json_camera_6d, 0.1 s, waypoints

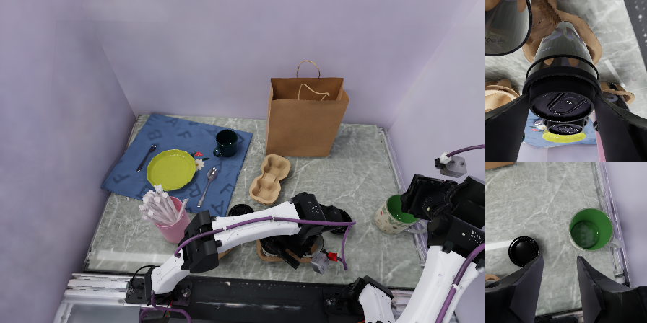R 448 96 712, 18 -34 92, 98 18 -12, 40. L 110 232 811, -4 55 83, -62 64 -45, 73. Camera 935, 0 -56 -83
{"right": {"position": [0.448, 0.096, 0.712], "rotation": [0.127, -0.923, -0.363, 0.975, 0.183, -0.124], "gripper": 0.040}, "left": {"position": [0.110, 0.232, 0.811], "rotation": [0.787, 0.529, -0.317, -0.616, 0.644, -0.455], "gripper": 0.073}}

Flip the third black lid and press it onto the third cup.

{"right": {"position": [0.448, 0.096, 0.712], "rotation": [0.133, -0.924, -0.357, 0.975, 0.186, -0.119], "gripper": 0.040}, "left": {"position": [0.112, 0.233, 0.811], "rotation": [0.788, 0.517, -0.335, -0.616, 0.650, -0.446], "gripper": 0.068}}
